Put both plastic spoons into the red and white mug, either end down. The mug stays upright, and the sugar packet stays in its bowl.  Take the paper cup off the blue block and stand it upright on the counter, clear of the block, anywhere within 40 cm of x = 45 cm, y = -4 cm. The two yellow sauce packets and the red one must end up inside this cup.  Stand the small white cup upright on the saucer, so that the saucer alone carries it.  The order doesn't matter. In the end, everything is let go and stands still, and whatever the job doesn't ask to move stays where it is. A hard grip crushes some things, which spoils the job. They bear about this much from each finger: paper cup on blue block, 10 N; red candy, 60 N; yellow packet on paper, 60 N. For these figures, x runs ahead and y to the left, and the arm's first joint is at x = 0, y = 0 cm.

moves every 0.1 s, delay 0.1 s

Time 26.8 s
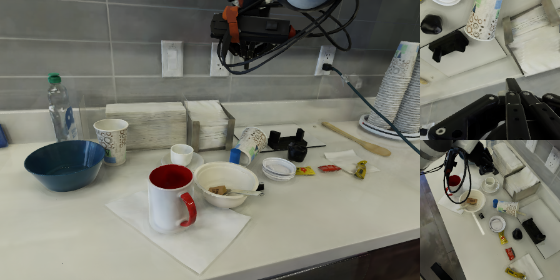C526 R530529416512582557402500521000e614446308

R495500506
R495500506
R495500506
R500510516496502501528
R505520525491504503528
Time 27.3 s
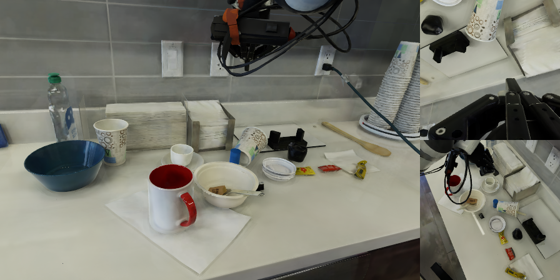C526 R530529416512582556402501521001e613446308

R509528533487506505526
R511532539485507506516
R510534541485507506507
R508533538485507506500
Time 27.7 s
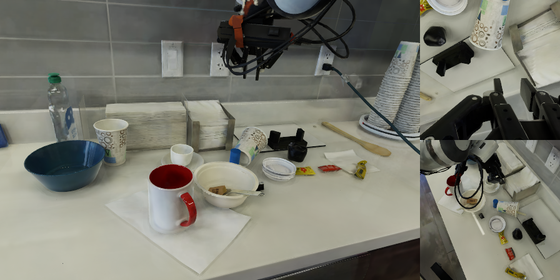C526 R534537423512588546404499526028e611448313

R506533537484507506500
R506533537484508506500
R506532536484508506500
R508533535483508505500
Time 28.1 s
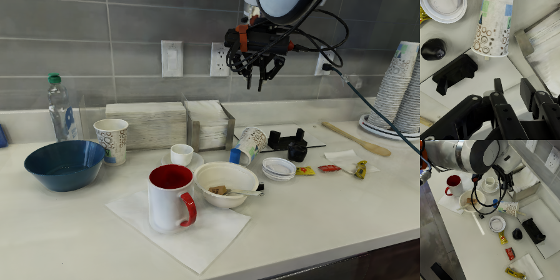C526 R539546433508595531406497534028e607453322

R508534534482508505500
R507533532482507505500
R505535531481507506500
R504537530480507506500
